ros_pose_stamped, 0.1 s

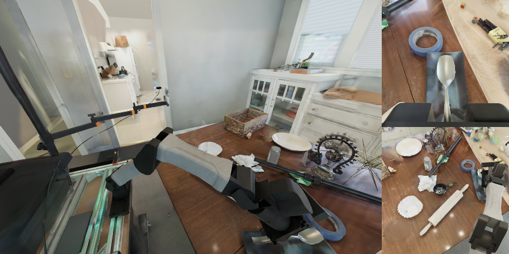R 483 -372 82, 67 -23 -70, -28 -96 5, 10. Camera 184 -478 555, 27 84 -47, 95 -32 -3
pose: {position: {x: 0.4827, y: -0.3722, z: 0.0821}, orientation: {x: 0.915, y: -0.120, z: 0.379, w: 0.076}}
gripper: {position: 0.0102}

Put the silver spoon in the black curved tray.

pose: {position: {x: 0.4897, y: -0.3764, z: 0.0704}, orientation: {x: 0.909, y: -0.113, z: 0.397, w: 0.063}}
gripper: {position: 0.0000}
